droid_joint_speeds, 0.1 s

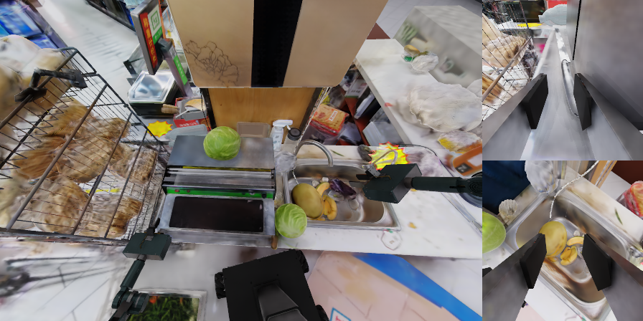R joints -110 58 98 -113 42 64 -20, 467 -398 218, 48 21 -85, 40 -92 1, 40. L joints -85 -78 112 -43 -4 -31 -8, 545 438 31, 87 -27 -41, -29 -96 0, 28. Torso joints 392. Base. Camera 325 88 806, 50 -10 -86, -23 -97 -3

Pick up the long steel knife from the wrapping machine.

[0.00, 0.00, 0.00, 0.00, 0.00, 0.00, 0.00, 0.50, -0.04, -0.01, 0.02, 0.10, 0.00, -0.08, -0.01, 0.65, 0.000, 0.000, 0.000, 0.00]
